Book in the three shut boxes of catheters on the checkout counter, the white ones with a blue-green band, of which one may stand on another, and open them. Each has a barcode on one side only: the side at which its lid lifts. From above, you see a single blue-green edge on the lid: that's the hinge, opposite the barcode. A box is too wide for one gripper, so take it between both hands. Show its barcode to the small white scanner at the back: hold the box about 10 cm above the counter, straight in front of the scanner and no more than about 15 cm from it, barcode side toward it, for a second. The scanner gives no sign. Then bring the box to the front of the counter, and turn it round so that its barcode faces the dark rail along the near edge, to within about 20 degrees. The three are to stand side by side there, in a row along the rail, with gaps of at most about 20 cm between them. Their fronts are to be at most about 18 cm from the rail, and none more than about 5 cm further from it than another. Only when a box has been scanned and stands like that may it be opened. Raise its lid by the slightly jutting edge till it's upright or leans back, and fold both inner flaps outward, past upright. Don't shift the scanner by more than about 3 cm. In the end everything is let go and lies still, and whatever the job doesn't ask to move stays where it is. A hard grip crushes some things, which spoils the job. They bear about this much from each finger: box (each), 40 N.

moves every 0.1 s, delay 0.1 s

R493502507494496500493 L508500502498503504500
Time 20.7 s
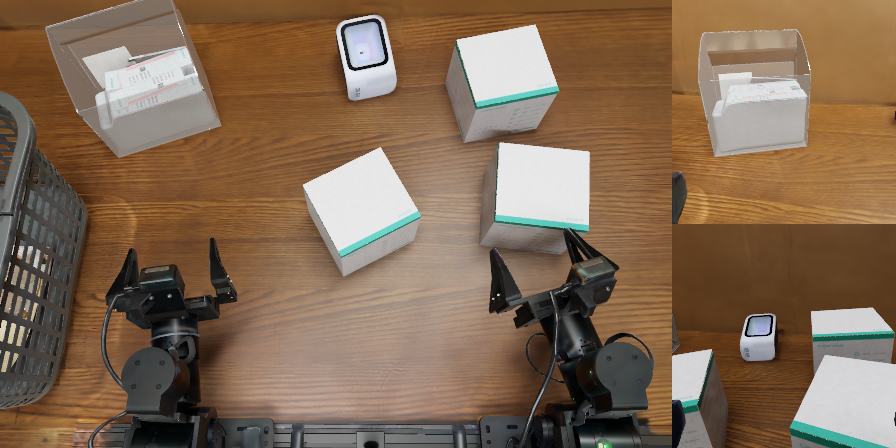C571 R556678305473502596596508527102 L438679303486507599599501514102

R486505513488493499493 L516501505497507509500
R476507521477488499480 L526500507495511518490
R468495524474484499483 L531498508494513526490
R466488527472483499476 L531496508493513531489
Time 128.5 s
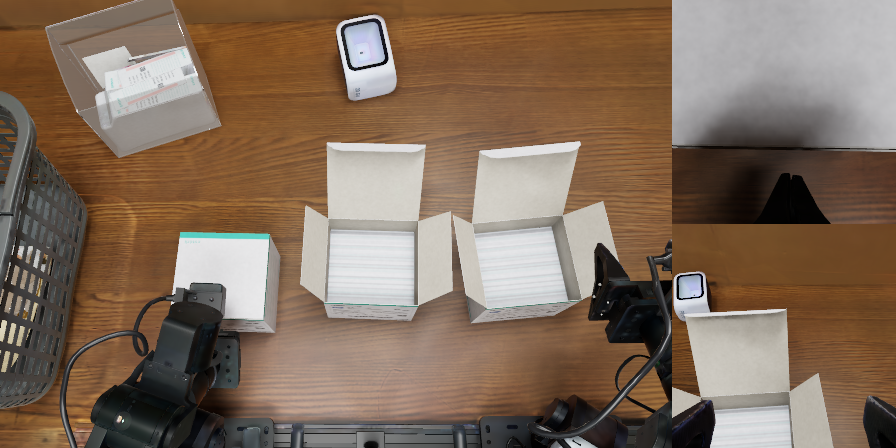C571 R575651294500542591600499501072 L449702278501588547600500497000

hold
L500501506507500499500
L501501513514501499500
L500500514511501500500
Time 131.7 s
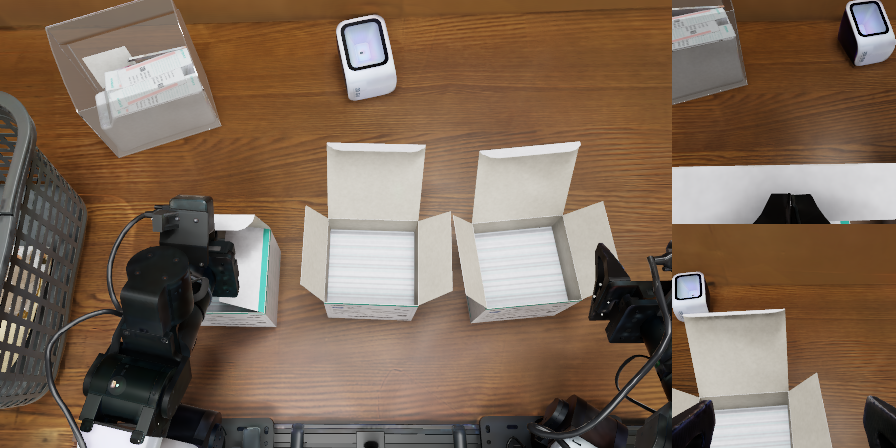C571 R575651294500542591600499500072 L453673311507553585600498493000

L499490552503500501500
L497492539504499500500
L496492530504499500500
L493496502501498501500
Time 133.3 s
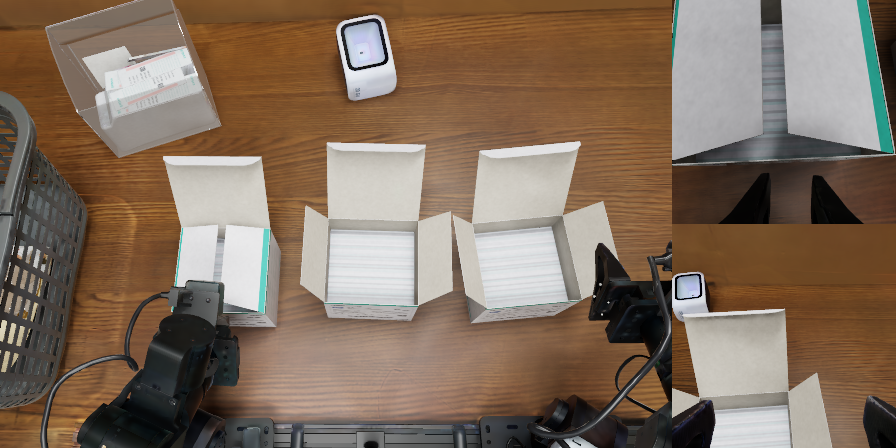C571 R575651294500542591600499500072 L451695281506578562600499492019

L495504501501496500500
L496498502502497500500
L497498502502497501500
L497499502
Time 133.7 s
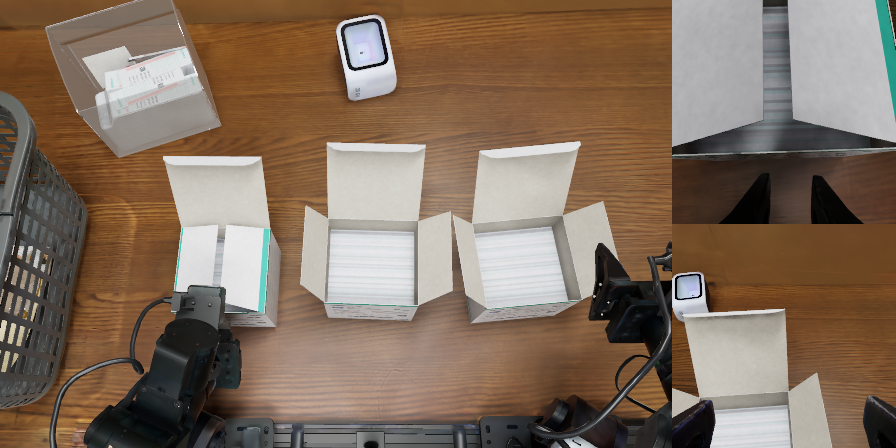C571 R575651294500542591600499500072 L451698280505578562600499493019

L496499502501497501500
L496499502
L498499501
L498500501
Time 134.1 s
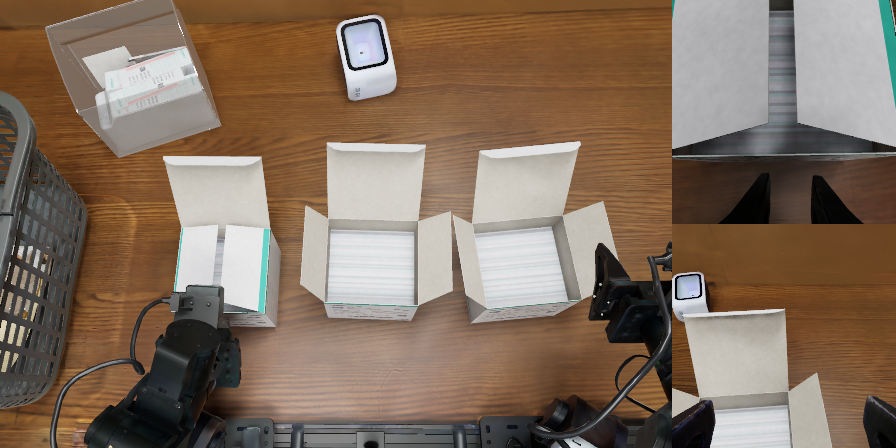C571 R575651294500542591600499500072 L451697281504578563600499495019

hold
hold
hold
hold
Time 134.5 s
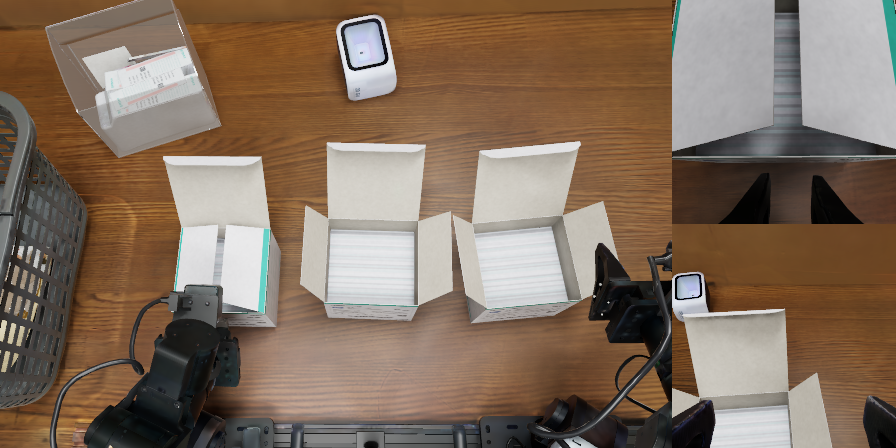C571 R575651294500542591600499500072 L450697281503577563600499496019

L499501504502499501500
L497502509505498502500
L497502509507499503500
L497500508508501503500
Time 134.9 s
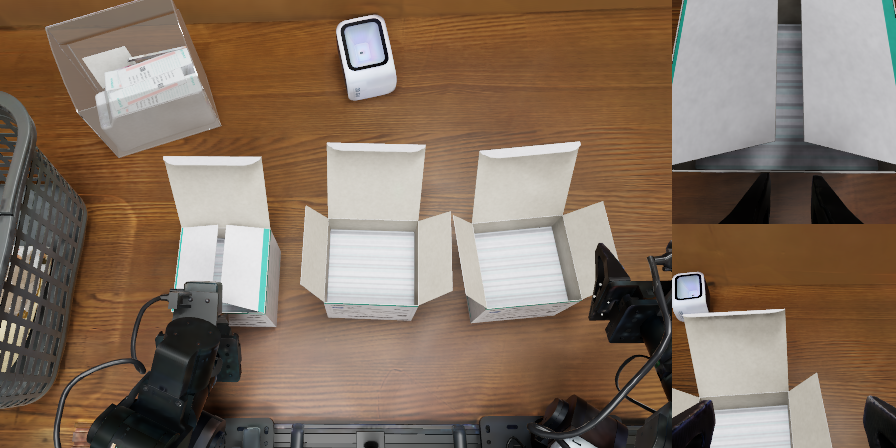C571 R575651294500542591600499500072 L450697283502575566600499497019

L497496508511501503500
L498493508513502503500
L498494510514502503500
L500495512514502503500
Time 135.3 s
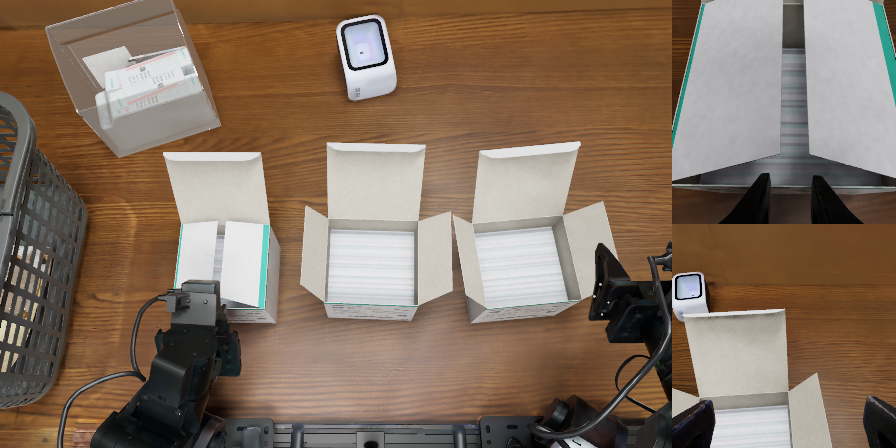C571 R575651294500542591600499500072 L449696286502566575600500498019

L503498512509503502505
L504500511505504500505
L505490511503504499521
L507482510500504498519
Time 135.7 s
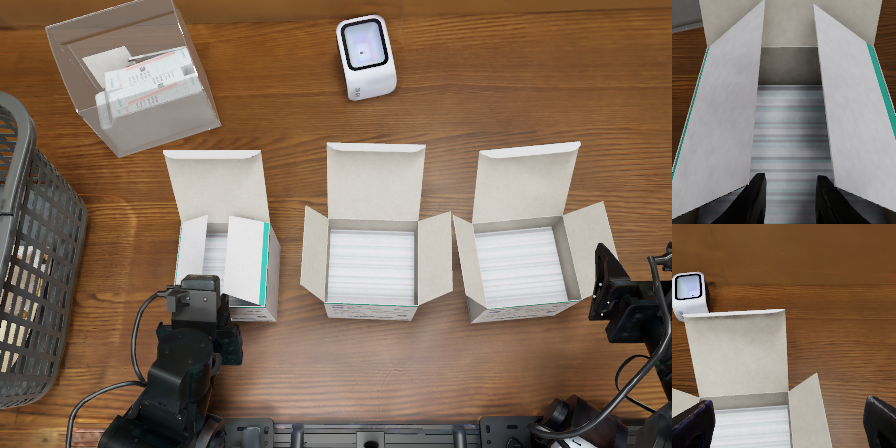C571 R575651294500542591600499500072 L449694291501556583600501498029

L508480509495503497533
L507475509494500496525
L510477508492498496538
L513481506491497496528
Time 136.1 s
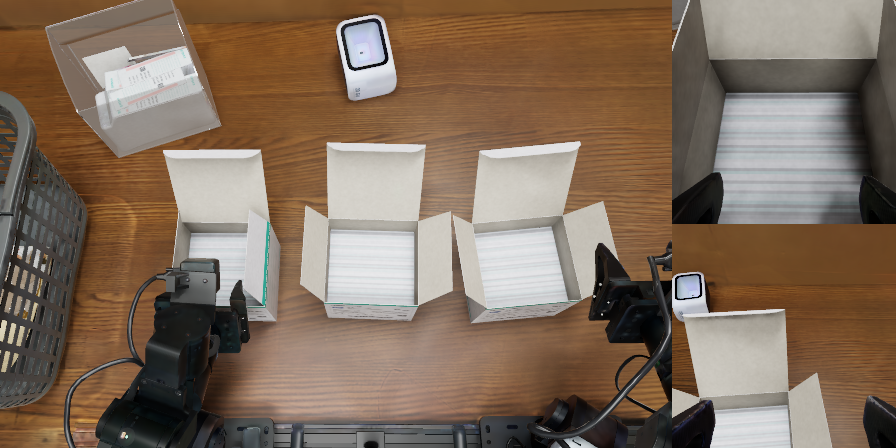C571 R575651294500542591600499500072 L450692294500563578600501498073

L519486503491499496521
L521487502493500497509
L518489500496505498500
L514490499499509498500
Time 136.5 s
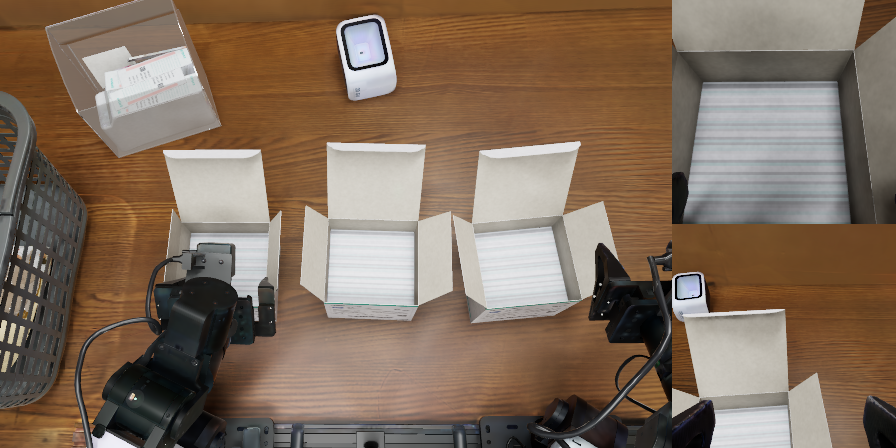C571 R575651294500542591600499500072 L455691294501573568600501497101

L496495497500511498500
L483499496500512498500
L475500496501508499500
L479502496501507499500
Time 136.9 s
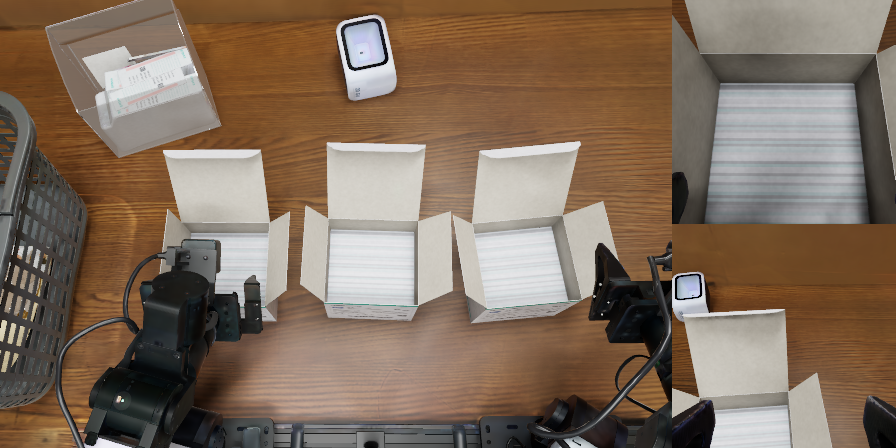C571 R575651294500542591600499500072 L448690295501573568600500498101

L487491499502502499500
L492478501505498499500
L514469496503501499485
L529462492501504499485
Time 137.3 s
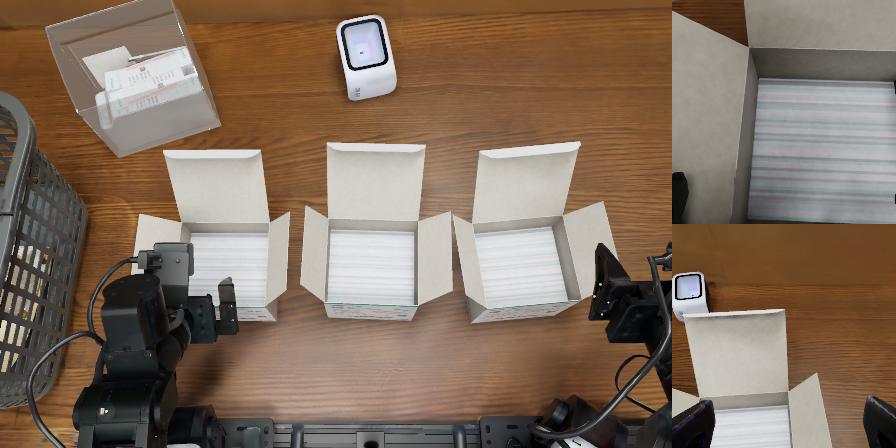C571 R575651294500542591600499500072 L442689294499574567600501500098

L526454490502503499478
L511450490503497498484
L501461496504494498493
L500475500505495498500
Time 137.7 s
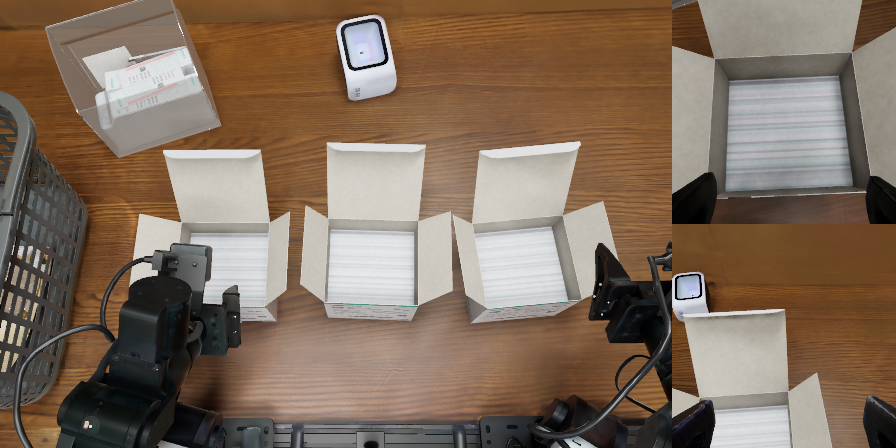C571 R575651294500542591600499500072 L450678289504575566600501494072

L499489500502497498500
L500492499
L501492500
L502492500
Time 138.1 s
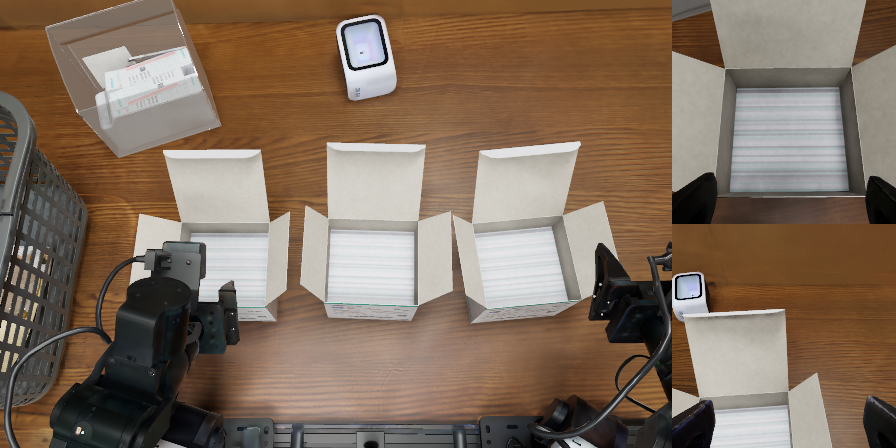C571 R575651294500542591600499500072 L450676290502574567600501497072

L502492500
L501495500
L501497500
hold
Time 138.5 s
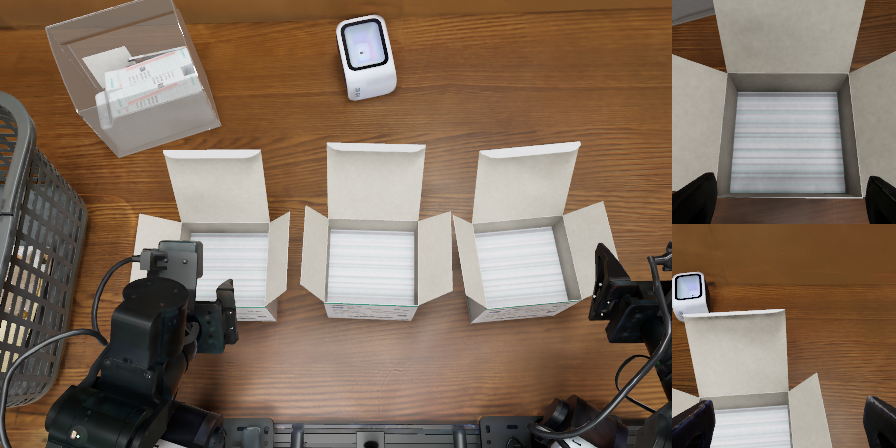C571 R575651294500542591600499500072 L450674290502573568600499497072

hold
hold
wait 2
L493489501503498497500
L485477502506496495500
